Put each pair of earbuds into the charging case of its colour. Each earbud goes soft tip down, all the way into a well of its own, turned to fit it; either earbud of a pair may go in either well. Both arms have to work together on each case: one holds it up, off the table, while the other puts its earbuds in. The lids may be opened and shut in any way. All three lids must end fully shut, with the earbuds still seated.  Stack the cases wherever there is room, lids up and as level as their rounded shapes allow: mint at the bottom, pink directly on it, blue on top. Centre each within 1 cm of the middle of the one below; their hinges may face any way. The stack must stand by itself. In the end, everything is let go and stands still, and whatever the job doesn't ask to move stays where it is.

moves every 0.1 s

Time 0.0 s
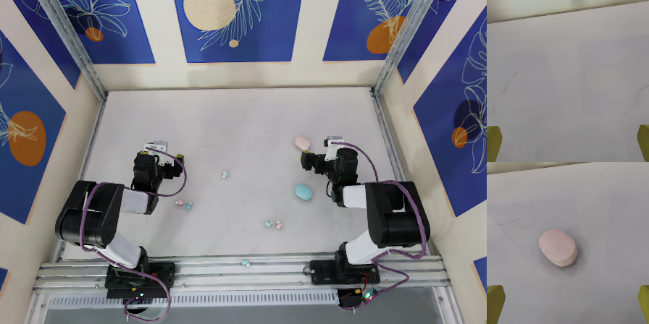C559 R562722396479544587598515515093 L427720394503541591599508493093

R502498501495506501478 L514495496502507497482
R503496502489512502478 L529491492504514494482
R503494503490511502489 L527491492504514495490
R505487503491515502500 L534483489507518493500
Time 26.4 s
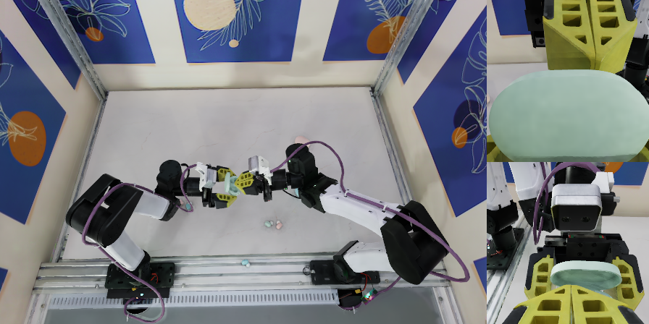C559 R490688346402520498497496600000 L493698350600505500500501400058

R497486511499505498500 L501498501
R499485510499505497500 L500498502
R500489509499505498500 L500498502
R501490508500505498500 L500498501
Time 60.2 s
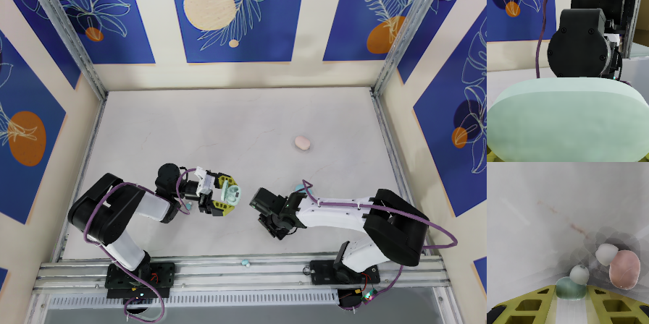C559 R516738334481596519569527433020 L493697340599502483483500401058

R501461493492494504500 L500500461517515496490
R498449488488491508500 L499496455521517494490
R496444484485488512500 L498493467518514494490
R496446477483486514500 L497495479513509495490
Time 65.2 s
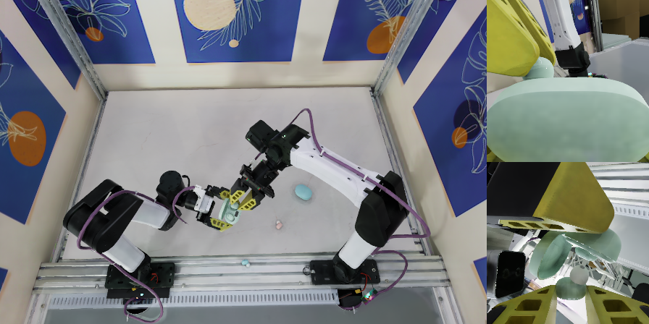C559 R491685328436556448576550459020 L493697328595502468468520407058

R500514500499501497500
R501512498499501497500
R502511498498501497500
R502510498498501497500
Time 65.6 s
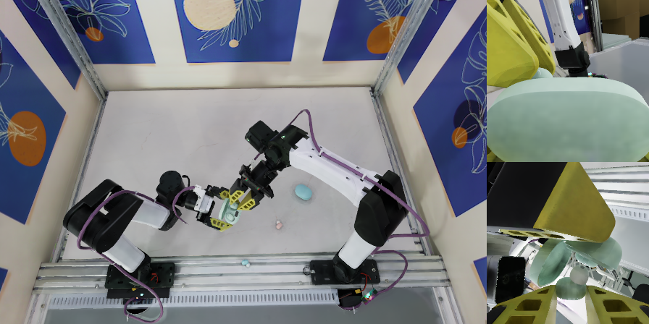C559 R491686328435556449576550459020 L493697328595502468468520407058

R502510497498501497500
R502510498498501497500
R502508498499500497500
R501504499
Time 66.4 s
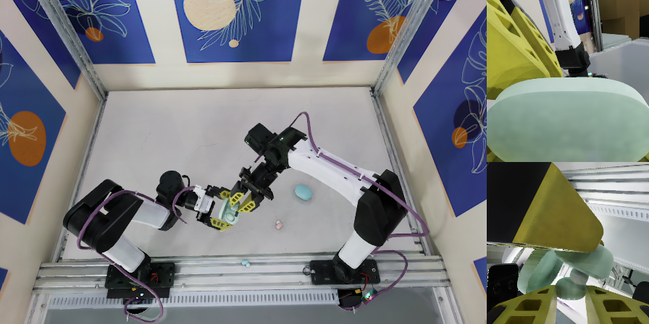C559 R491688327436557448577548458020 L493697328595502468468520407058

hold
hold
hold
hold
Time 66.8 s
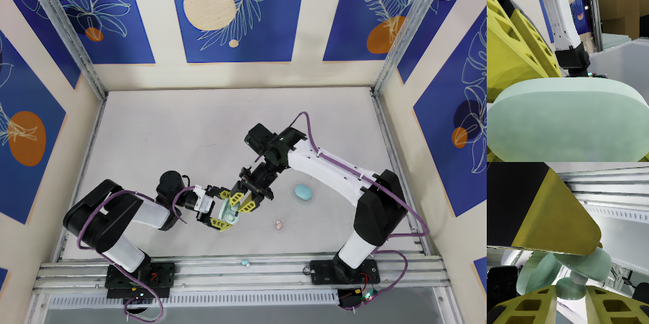C559 R491688327437557448577547458020 L493697328595502468468520407058

hold
R500499500500500500514
R500499500500500500507
hold
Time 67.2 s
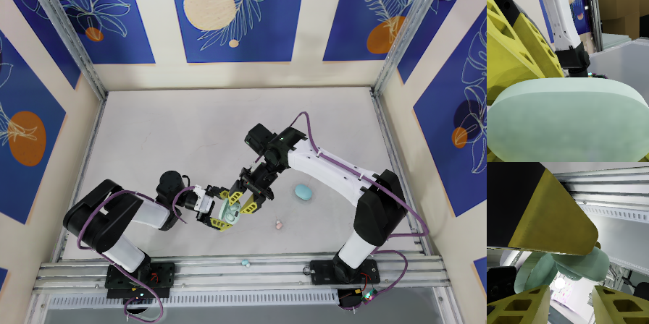C559 R491688327437558448578547458028 L493697328595502468468520407058

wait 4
R500497502
R502496503
R505491506502500502495 L499499502499499500490
R509486509503499502495 L497498504498497500490
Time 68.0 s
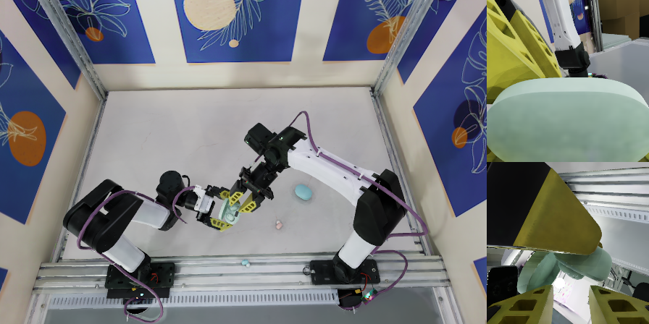C559 R491687328437558448578548459024 L493697328595502468468520407058

R510484509508496504493 L492493511495492501490
R510484509512493506495 L487489518493487501490
R508489506516490507500 L482485525490482502490
R506491504519488508500 L479486532486478503490
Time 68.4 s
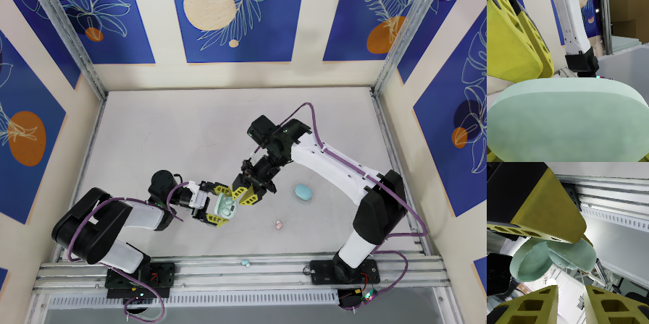C559 R492683331436559451576557469018 L489691331597501476477518405058

R505492504521487508500 L478488535482476504490
R504492504523487509500 L477491536479474504490
R504491503525487509500 L484499527481481504490
R504490503526486509500 L491507518485487504490
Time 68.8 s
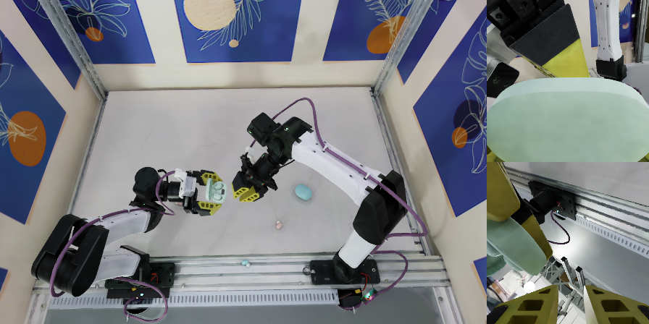C559 R493684332438564455575565489018 L484685338600500495495509401058

R503487502528485510500 L496513512487493503490
R503483502529485511500 L497511510491494502490
R504481502530485512500 L497508509494495502490
R503480503531485512500 L497508508495495502490
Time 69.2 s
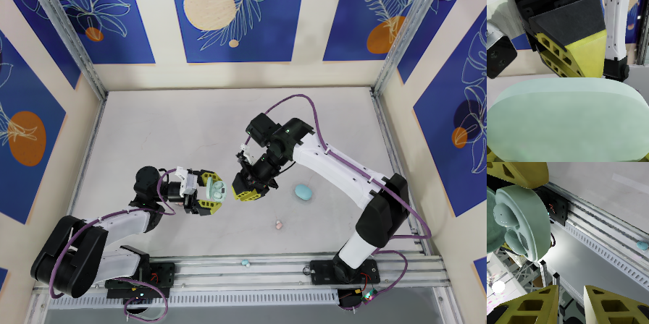C559 R494684332440569460571569512018 L483687340600501498498502400058

R502481505532485512500 L497507507496496501490
R502482505532485511500 L498504504498497501490
R501483506532485511500 L499502502
R502483507532485510500
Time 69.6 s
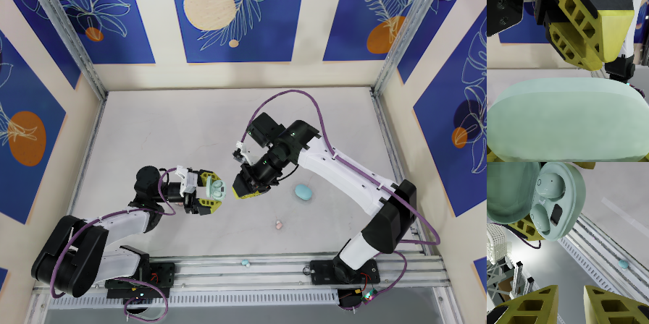C559 R494682333440573469562568539018 L483688341600503501501498400058

R501484507532484510500
R501485508531484509500 L500498499
R501485508531484509500 L500498499
R501485508531484508500 L500498499
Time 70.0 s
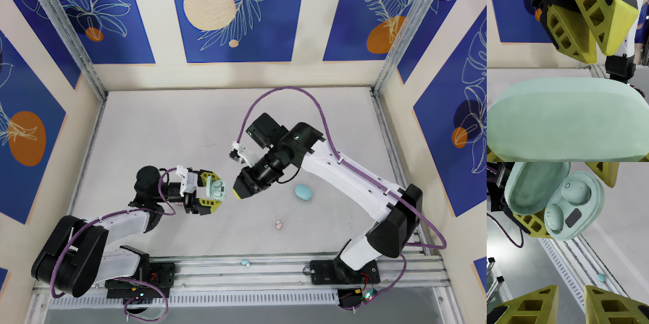C559 R494681334440577477552559562018 L483689341600503501501498400058

R500484508532484508500 L500498499
R499484509532483508500 L500498499
R498484510531483508500 L500498500
R498484511531483507500
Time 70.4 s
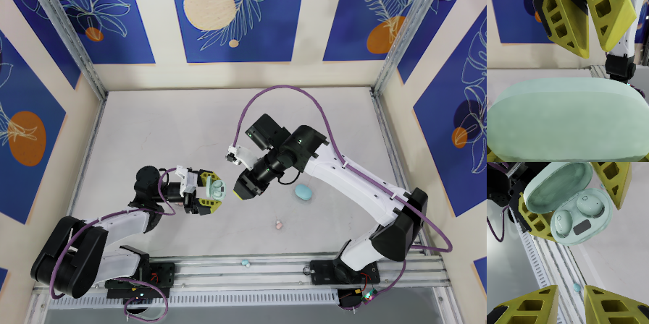C559 R494680335440579485538544581018 L483688341600503501501498400058

R496484511530482507500
R494482511530482507500
R491480512530481507500
R489479512528482507500
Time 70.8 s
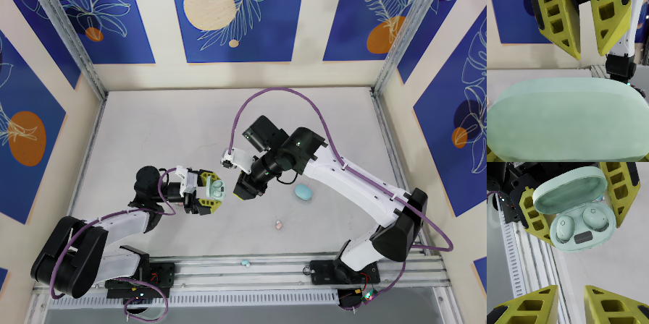C559 R493680337441580491521526594018 L483688341600503501501499400058

R489479512524485507500
R488482512520488506500
R488486512517489505500
R487487511515489505500
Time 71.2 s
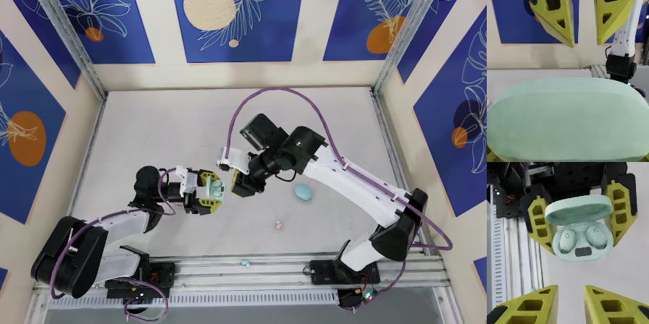C559 R491677338439579495509513599018 L483688341600503501501499400058

R486489512514490505500
R486489511514490504500
R489489509512493504500
R491489508509495504500
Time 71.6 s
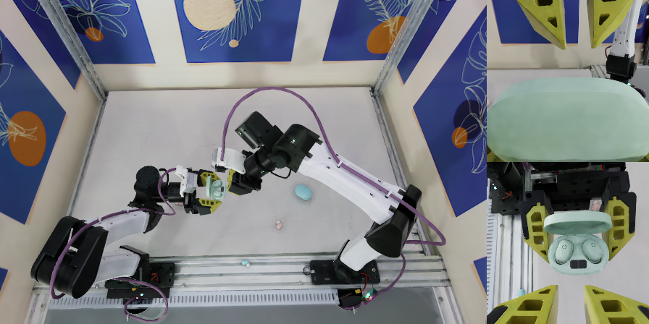C559 R488677340440579495501507600018 L483688341600503501501499400058

R494489507507498504500
R495489507507499504500
R495490506506499504500
R495490506506499504500
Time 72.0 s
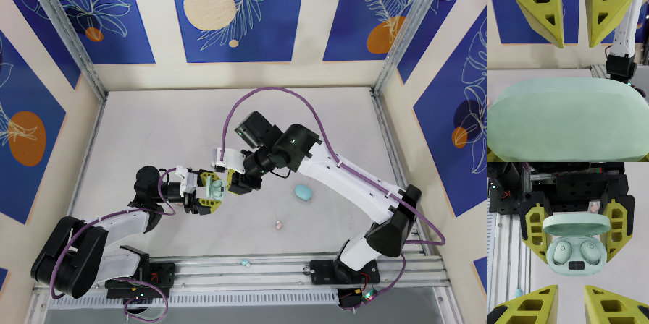C559 R488677340439579496500505600018 L483688341600503501501499400058

R495490505505499504500
R496492504504499503500
R498494502502500502500
R500497501
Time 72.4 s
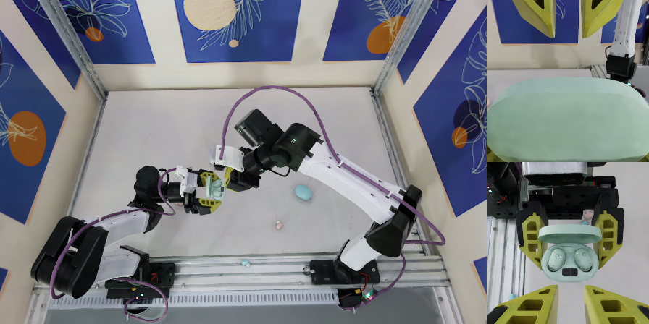C559 R487675341437578498499501600018 L483688341600503501501499400058

hold
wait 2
R502497509501494505506
R502495518501488510506
R503494514500482514500
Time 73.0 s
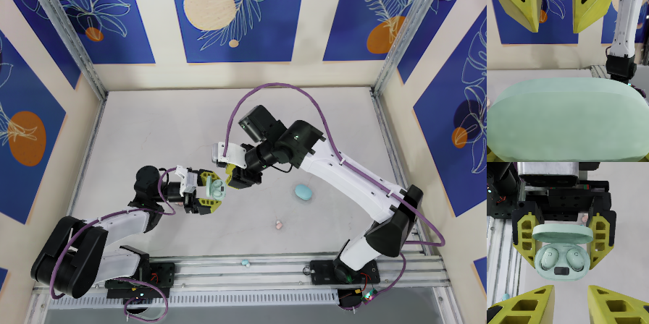C559 R488674345434575497494498600023 L483688341600503501501499400058

R501495505499478516500
R496498489497474515500
R494502481495472514500
R490510481492471512500
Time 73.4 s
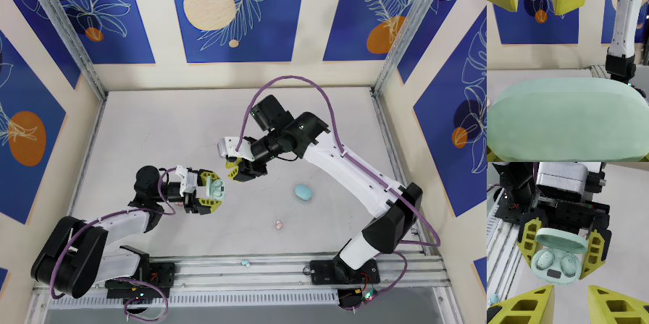C559 R487671346426565484474493596023 L483688341600503501501499400058

R489515484490471510500
R490516489489476507500
R493513490489482506500
R497509491490487504500
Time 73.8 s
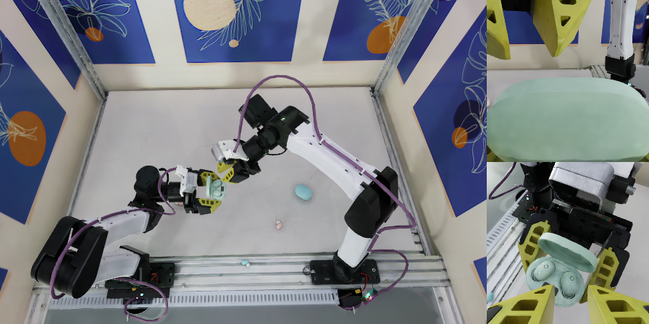C559 R482677346427560466454494589023 L483688341600503501501499400058

R499506492490490503500
R499506494490492502500
R500508494489493501500
R500510494488493500500
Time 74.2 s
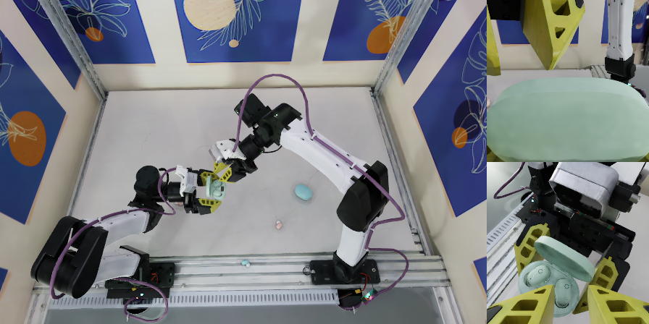C559 R480678346428558461448492585023 L483688341600503501501499400058

R500509495488494500500
R502507494488495500500
R505505493488497499500
R506503492489498499500
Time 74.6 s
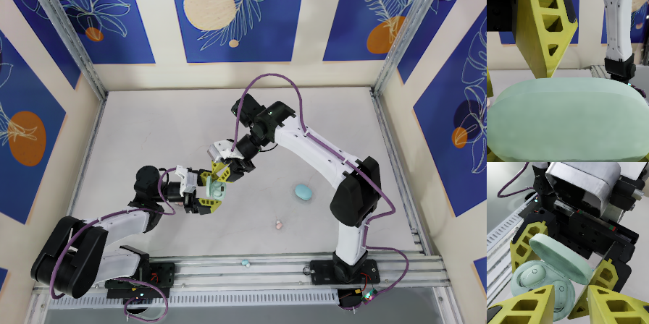C559 R479679347429556457444493583023 L483688341600503501501499400058

R506502492489499499500
R505503493489499498500
R505503493489500498500
R504503494490500498500
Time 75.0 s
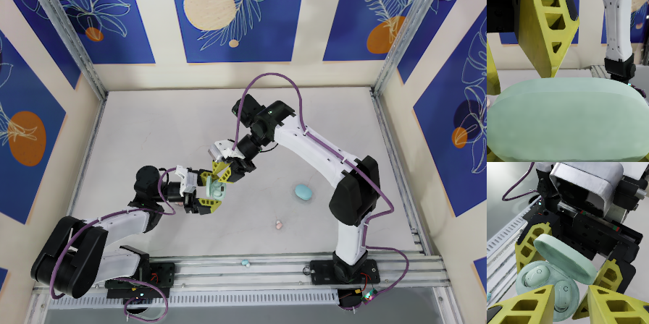C559 R479679346430555455444496582023 L483688341600503501501499400058

R504502495493500499500
R503502496495500499500
R502502497
R501503498
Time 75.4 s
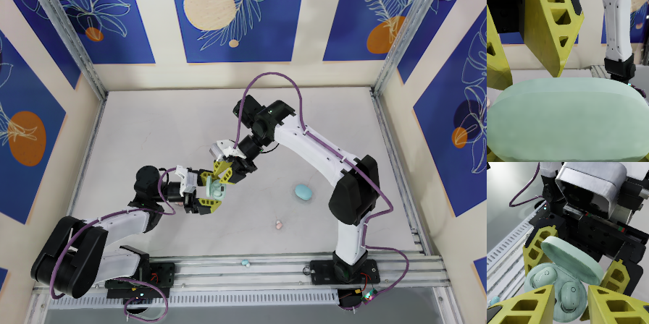C559 R480679345430552452443500582023 L483688341600503501501499400058

R500504499
R500504500
R500504500
R500503500
R500502500
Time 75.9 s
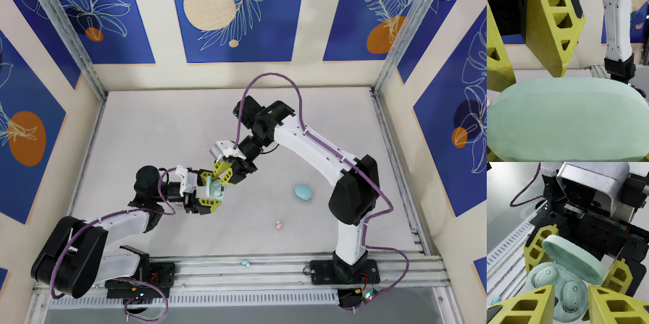C559 R480680345430552451443501582023 L483688341600503501501499400058

hold
hold
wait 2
R498504500
R497506499
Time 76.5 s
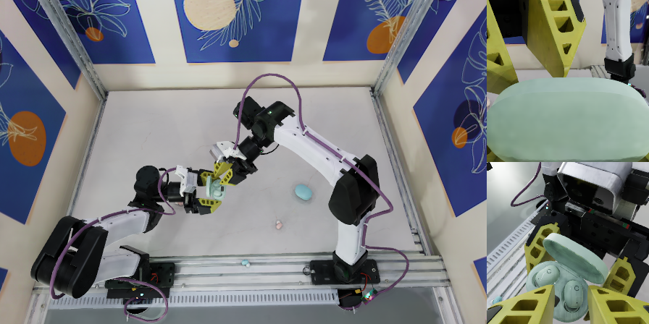C559 R480681344431553451443502582023 L483688341600503501501499400058

R497507499
R496506501
R495505501502501500500
R494504500
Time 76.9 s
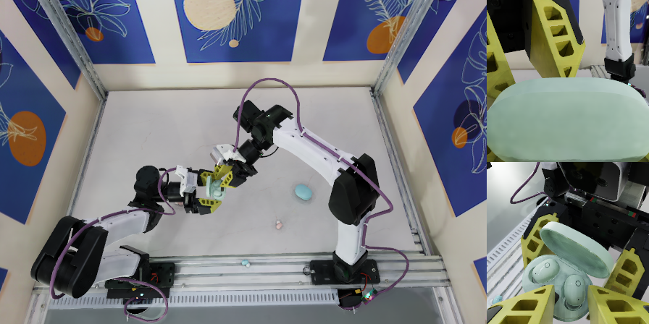C559 R480684344431553451444504583023 L483688341600503501501499400058

R495501500
R496500500
R497499500
R497499500
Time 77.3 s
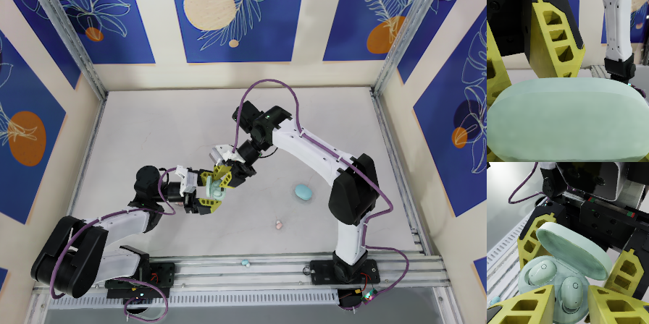C559 R480684345430553451444503583023 L483688341600503501501499400058

R497499499
R498499499
R498499499
hold
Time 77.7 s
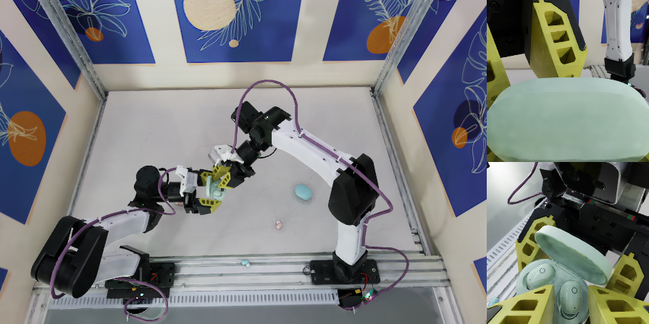C559 R479684344430552451444503583023 L483688341600503501501499400058

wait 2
R502499501
R502498500
R502498500
R502498500
R502498500
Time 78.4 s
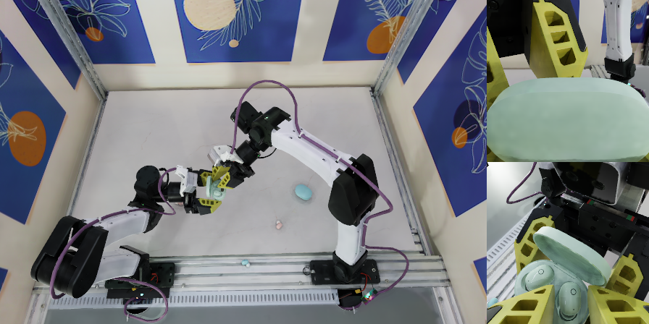C559 R479684344430553451444503583023 L483688341600503501501499400058

R501498500
R501498500
hold
hold
